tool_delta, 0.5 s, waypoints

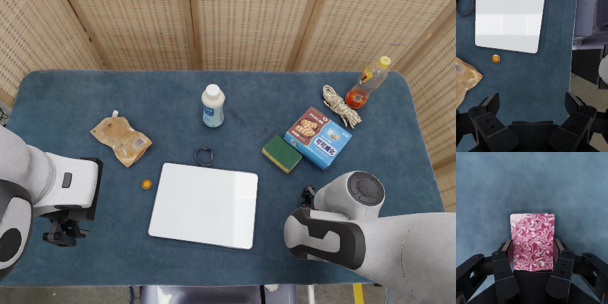R 273 835 141, 0 100 2, 44 2 -90, 52. L -257 560 103, 3 100 -1, 1 -1 -100, 85. Camera 852, 3 93 37, 100 -3 0

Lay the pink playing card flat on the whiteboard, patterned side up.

R492495477498499501460
